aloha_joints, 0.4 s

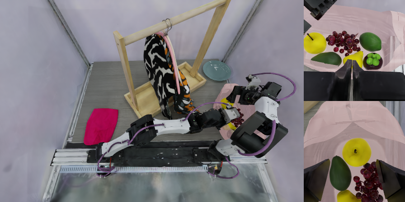R joints -43 84 58 -29 -34 -28, 309 -479 138, 74 8 -67, -1 -99 -13, 86. L joints -77 143 118 16 0 1, 160 -387 158, 22 -96 -17, -97 -22 -1, 0. Camera -113 16 852, 50 2 -87, -1 -100 -2
[-1.346, 2.493, 2.052, 0.271, -0.003, 0.009, 0.00, -0.754, 1.458, 1.021, -0.508, -0.595, -0.481, 0.99]

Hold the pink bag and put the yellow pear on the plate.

[-1.353, 2.522, 2.031, 0.273, -0.002, 0.011, 0.00, -0.731, 1.567, 0.794, -0.094, -0.597, -0.465, 1.00]
